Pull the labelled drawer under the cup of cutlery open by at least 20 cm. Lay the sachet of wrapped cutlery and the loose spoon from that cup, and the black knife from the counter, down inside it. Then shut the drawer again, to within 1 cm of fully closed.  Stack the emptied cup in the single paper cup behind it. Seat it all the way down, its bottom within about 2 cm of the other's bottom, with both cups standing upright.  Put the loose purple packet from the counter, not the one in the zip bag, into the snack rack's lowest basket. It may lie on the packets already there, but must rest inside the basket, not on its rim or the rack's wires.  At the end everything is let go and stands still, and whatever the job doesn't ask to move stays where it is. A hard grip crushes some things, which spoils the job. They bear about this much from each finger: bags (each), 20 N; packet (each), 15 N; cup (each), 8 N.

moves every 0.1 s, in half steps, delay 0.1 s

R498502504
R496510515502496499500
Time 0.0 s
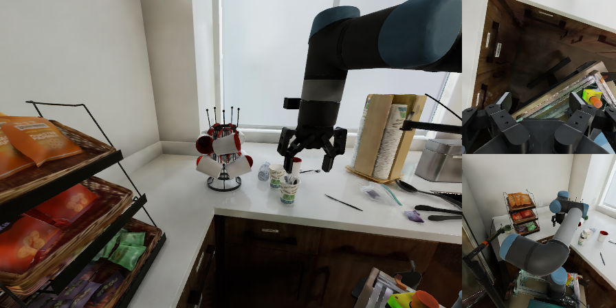C521 R547551348498600501599502512085

R491522532503492498500
R486538552506486495500
R480556574510478493500
R474576593512472489500
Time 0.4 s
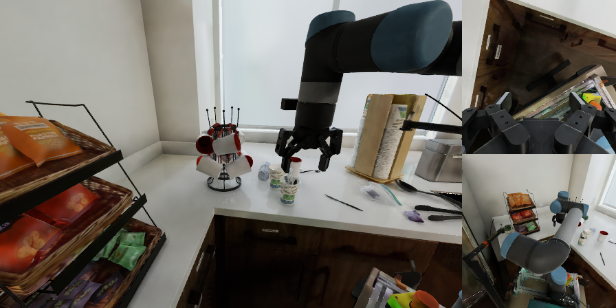C521 R546553352498600503599501515085

R469594610513466488500
R466612622515462484500
R462630630517458483500
R460646634517454480500
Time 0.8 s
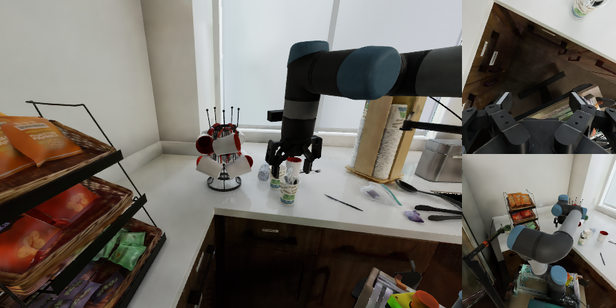C521 R542562365502600509596495527085

R458660632521450477500
R459672627521448475500
R463682619520446473500
R467690607520446470500
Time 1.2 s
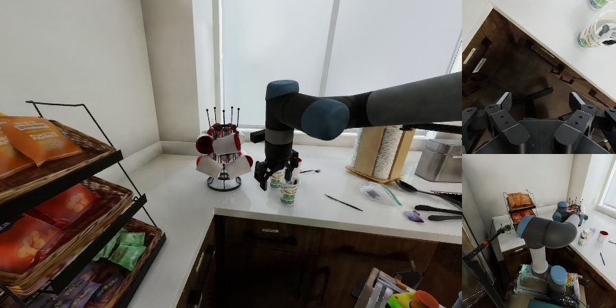C521 R537580382508598519588484545085

R473694592519446469500
R480696577521446467500
R486694562519446466500
R493690545519446466500
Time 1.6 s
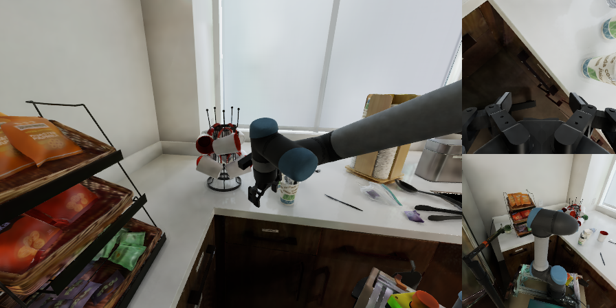C521 R533602395514594531573469561085

R501682529518448464500
R509672513517450463500
R516660498517454463500
R522646486516458464500
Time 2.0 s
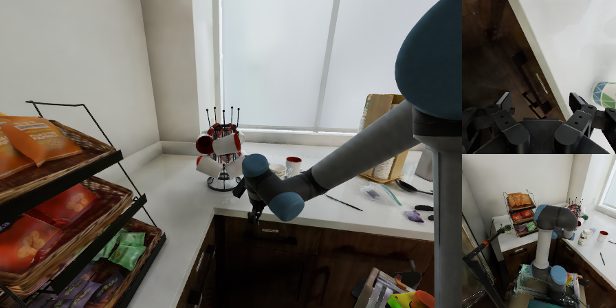C521 R533623400519589542553454571085

R528632477514460465500
R532618469512464466500
R534602465511468467500
R534588462509472471500
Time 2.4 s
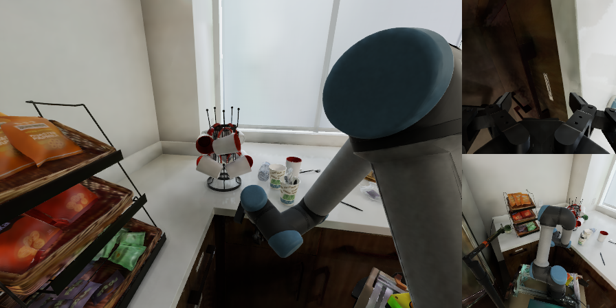C521 R535639399524582552533443575085

R533572463508476474500
R529558466506480478500
R526546471504484482500
R519534476502488486500
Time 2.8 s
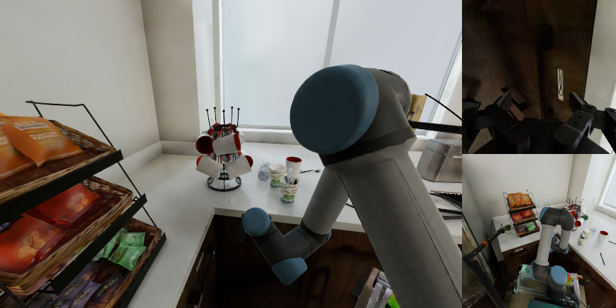C521 R539648395526577558519437575085

R514524482501492492500
R509516486501494494500
R507510490
R506508491
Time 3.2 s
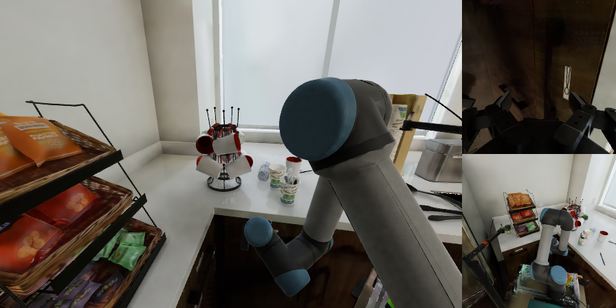C521 R540651394527575560514435575085

R504506492
R504506492
R502504493
R502504493
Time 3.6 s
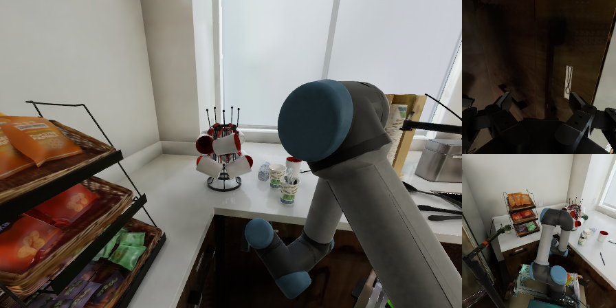C521 R541651393527575560513435575085

R502502496
hold
hold
hold
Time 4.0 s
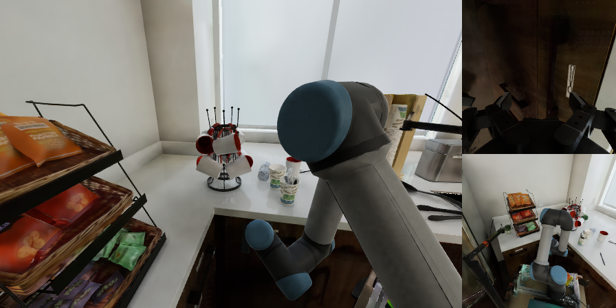C521 R541652392527575560512436576085

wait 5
R502504513500502500460
R507508522500502500460
R511512532500500500460
R513516538
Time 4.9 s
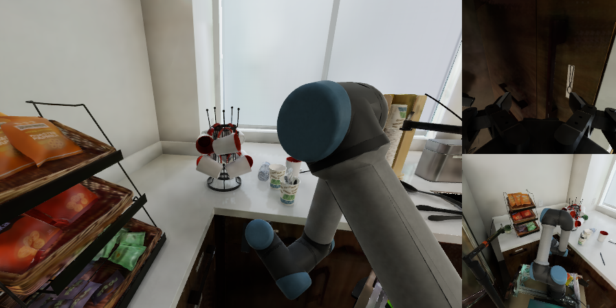C521 R541652393528575560513436575079

R515518541500500500460
R515520544500500500466
R516524543500500500480
R516526543500500500480
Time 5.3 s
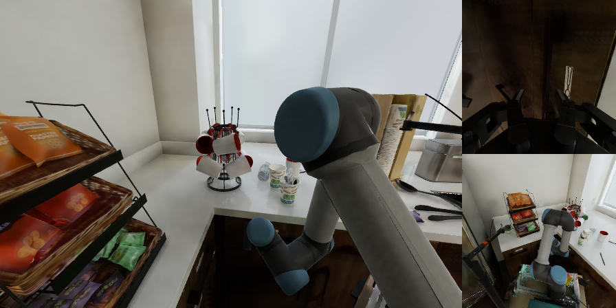C521 R543654398528575560512436575041

R511522532500500500488
R511522529
R510524527
R507520510
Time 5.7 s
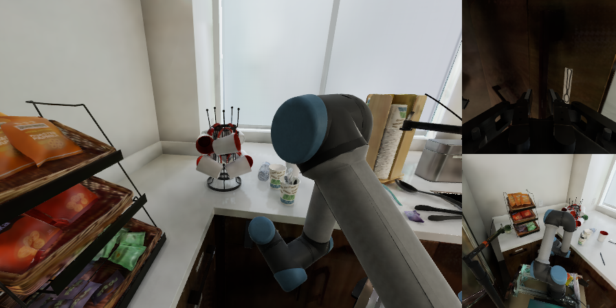C521 R545657402528575560512436576025

R502514493
R500510483
R497506472
R496504464
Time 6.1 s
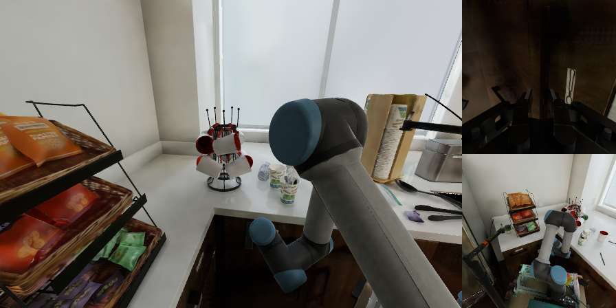C521 R545658402528575560512435575025

R494504455
R493504450
R494504448
R492502446
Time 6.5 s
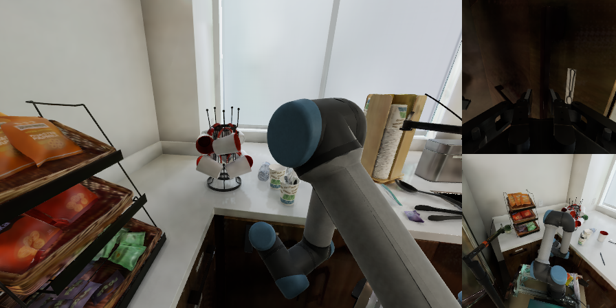C521 R544658398528575560513435575025

R492502446
R492502449
R492502449
R492502449
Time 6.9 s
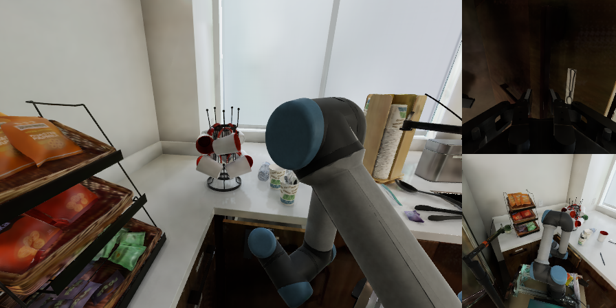C521 R543659392528575560513435575025

R492502446
R492502446
R491502444
R492502446
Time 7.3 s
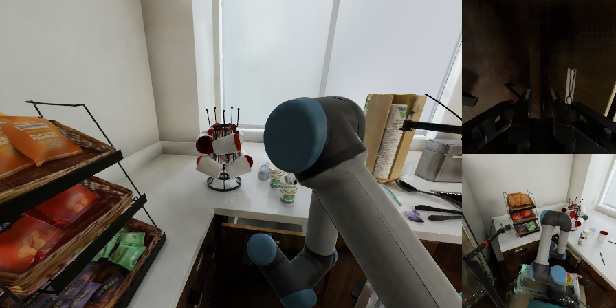C521 R542659387528575560513435575025

R492502446
R492502446
R492502446
R492502446
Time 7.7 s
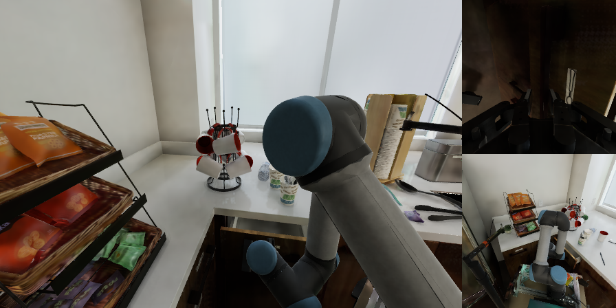C521 R541659381528575560513435575025

R492502446
R492502446
R492502446
R492502446
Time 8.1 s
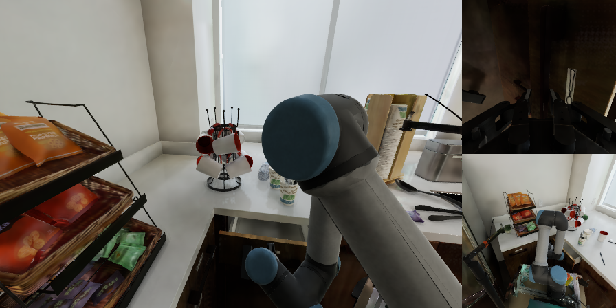C521 R540659375528575560513435575025

R492502446
R494502448
R494502448
R494502448
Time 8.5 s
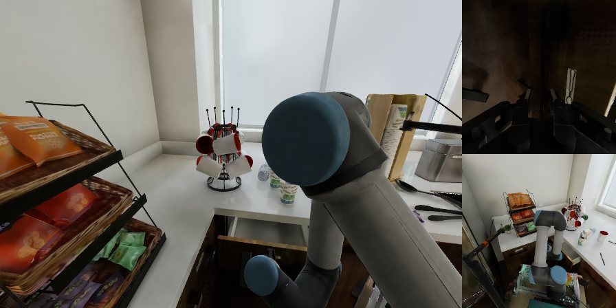C521 R539659369528575560513435575025

R492502446
R492502446
R492502446
R492502446
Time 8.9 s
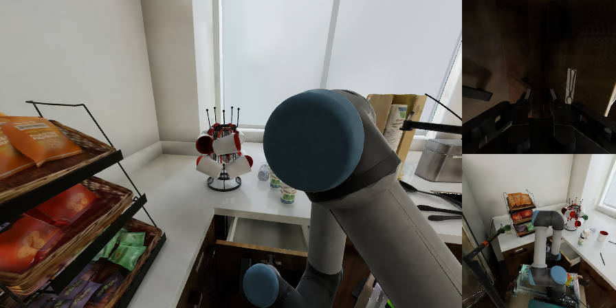C521 R538659363528575560513435575025

R492502446
R494500448
R494500448
R494500448
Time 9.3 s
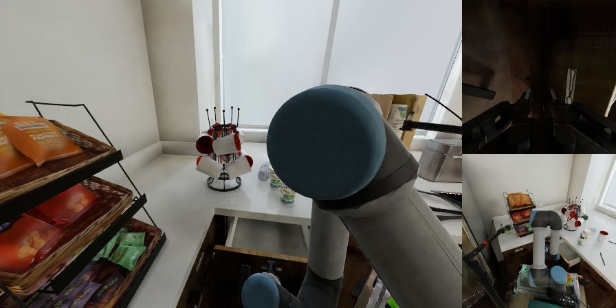C521 R537659357528575560513435575025

R494500448
R494500448
R494502448
R494502448
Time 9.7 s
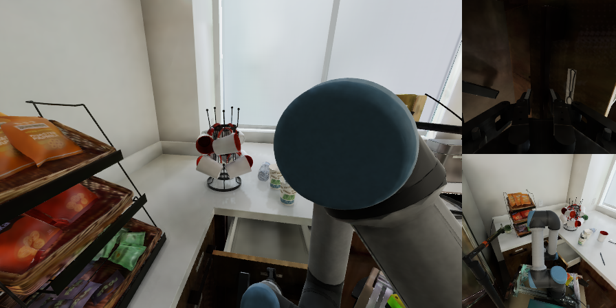C521 R536659351528575560513435575025

R494502448
R494500448
R493500450
R494500452
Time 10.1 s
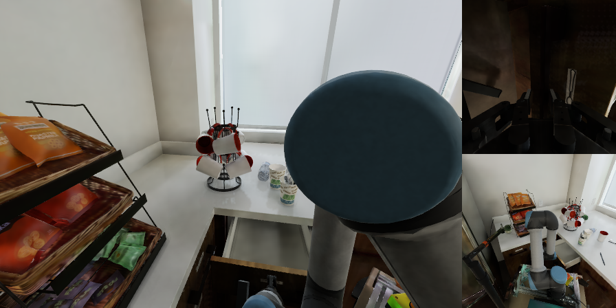C521 R535659346528575560513435575025

R492488456
R490474463
R487442462
R483414460
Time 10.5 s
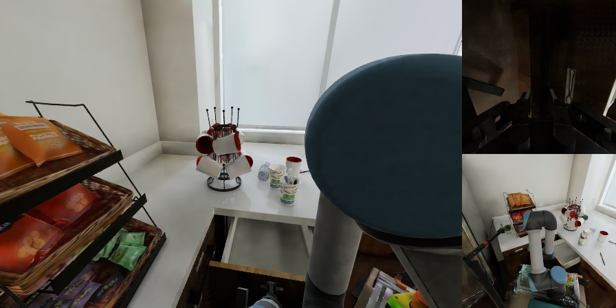C521 R534657341528575560512435575025

R494382475498502501500
R506356491497504502500
R534356522488514511500
R561362549480522520500
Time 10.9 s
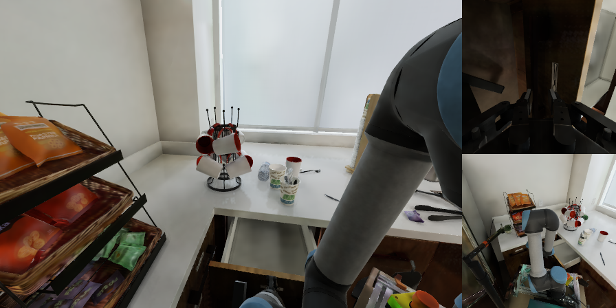C521 R533645338528576559513436576025

R586376573472530526500
R601388587470534530500
R610394595467538532500
R586422573475528523500
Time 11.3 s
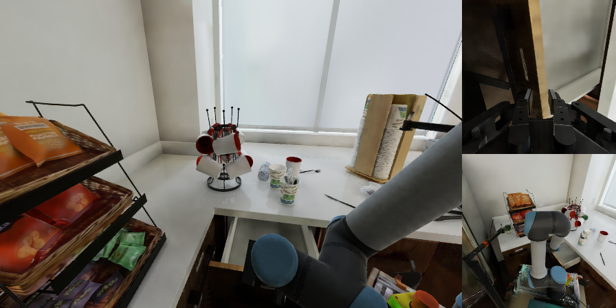C521 R542629346526584548527446580025

R589424574473530525500
R591424577473530525500
R600416588471534529500
R606406596468536531500
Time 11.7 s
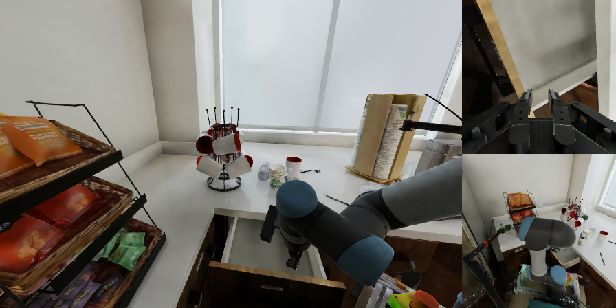C521 R553620355523591534543459581025

R610400603468538534500
R585420579475530526500
R587418580475530526500
R589416581475532526500
